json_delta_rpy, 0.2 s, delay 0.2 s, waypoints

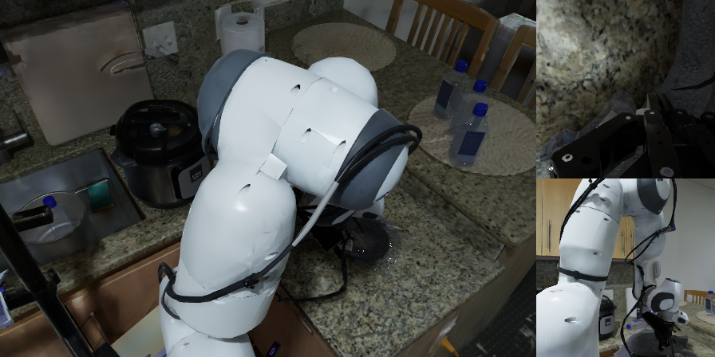R 455 122 233, 6 25 -97, 20 95 26, 2. Camera -139 -229 1093, 53 47 -70, 66 -75 0

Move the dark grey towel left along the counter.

{"arm": {"position": {"x": 36.8, "y": -58.7, "z": 51.6}, "rotation": {"roll": -4.6, "pitch": -1.3, "yaw": -1.4}, "grip": 0.32}}
